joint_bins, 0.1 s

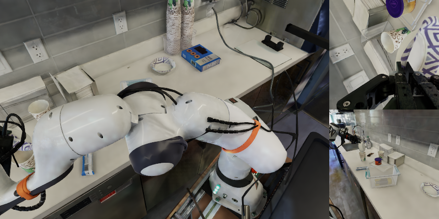R joints 63 50 -14 -58 -48 95 34, 606 469 251, 61 -59 -53, -14 57 -81, 7. Camera -82 464 854, 44 -51 -74, -76 -65 -1

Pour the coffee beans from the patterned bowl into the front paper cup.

128 127 128 128 128 127 127 20
